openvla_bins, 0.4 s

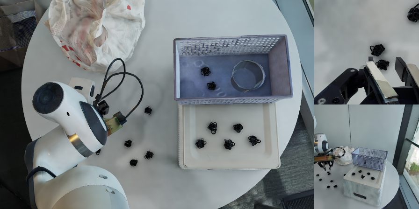R -201 52 893, 7 19 98, -83 55 -5, 40. Camera 933, -7 -19 -98

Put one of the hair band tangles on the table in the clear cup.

128 128 128 128 128 128 114
